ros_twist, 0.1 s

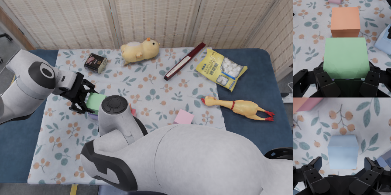R 324 133 103, -18 20 -96, -75 -66 0, 85. L 503 214 136, -13 -56 -82, -98 22 0, 65. Camera 195 -26 871, 41 2 -91, 0 -100 -2

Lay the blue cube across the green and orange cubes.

right_twist: {linear: {x: -0.002, y: 0.002, z: -0.014}, angular: {x: 0.00, y: 0.00, z: 0.00}}
right_gripper: {position: 0.085}
left_twist: {linear: {x: 0.001, y: -0.003, z: -0.014}, angular: {x: 0.00, y: 0.00, z: 0.00}}
left_gripper: {position: 0.025}
